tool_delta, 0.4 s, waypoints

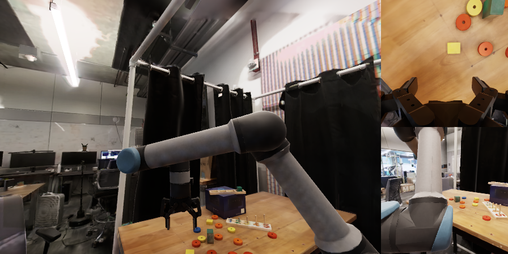R -39 276 596, 1 100 -1, 100 -2 -6, 85. Camera 392, 0 -14 99, 100 2 0

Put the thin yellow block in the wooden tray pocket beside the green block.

R546520567501500497500
